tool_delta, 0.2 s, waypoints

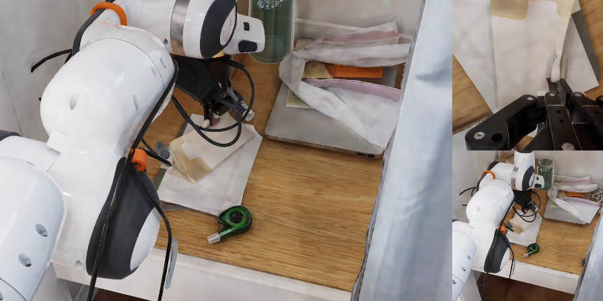R -34 813 893, -1 100 3, -73 -3 68, 8. Camera 860, -1 71 70, 100 1 0

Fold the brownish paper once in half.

R501497502502500500492
